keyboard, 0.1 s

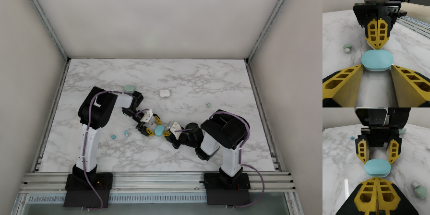R 32 938 393, -81 42 41, 46 1 89, 0. L -13 945 419, 79 43 -44, -49 0 -87, 57. Camera 956, 1 86 50, 100 -1 0

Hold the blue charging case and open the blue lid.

R> r2 L> x3
